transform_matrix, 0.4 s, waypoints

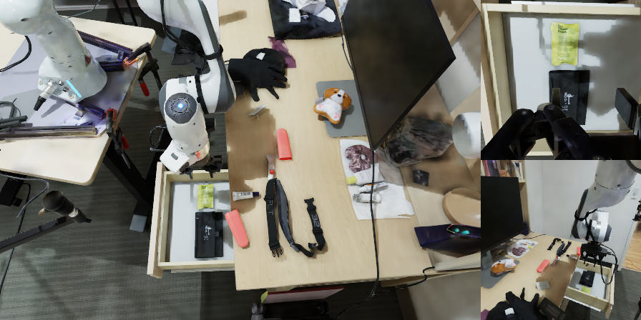R 452 -247 38, 3 -1 -100, 97 24 2, 57. Camera 638 -613 919, -8 44 -89, 98 18 0
matrix: -0.235 0.972 0.025 0.452 0.972 0.236 -0.010 -0.247 -0.016 0.022 -1.000 0.038; gripper: 0.057

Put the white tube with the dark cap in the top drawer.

matrix: -0.642 0.766 -0.002 0.488 0.766 0.642 0.002 -0.250 0.003 0.000 -1.000 0.072; gripper: 0.046
